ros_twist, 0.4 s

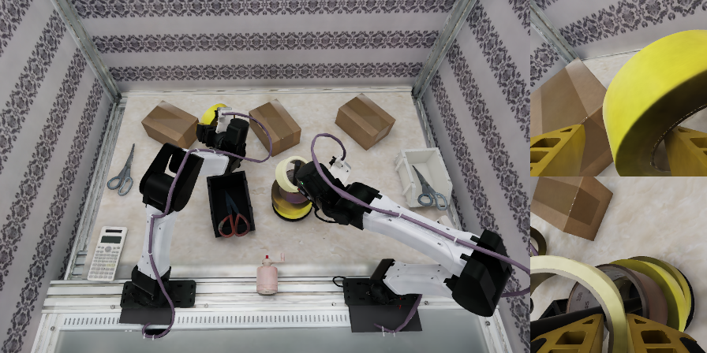R 255 -114 176, 69 14 -71, -42 -72 -55, 13. L 518 193 95, 80 55 -25, 41 -80 -45, 52. Camera -169 3 961, 49 1 -87, -1 -100 -1

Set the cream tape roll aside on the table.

right_twist: {linear: {x: -0.004, y: -0.004, z: 0.026}, angular: {x: 0.01, y: 0.00, z: 0.00}}
right_gripper: {position: 0.000}
left_twist: {linear: {x: -0.055, y: -0.039, z: 0.040}, angular: {x: 0.01, y: 0.00, z: -0.01}}
left_gripper: {position: 0.052}
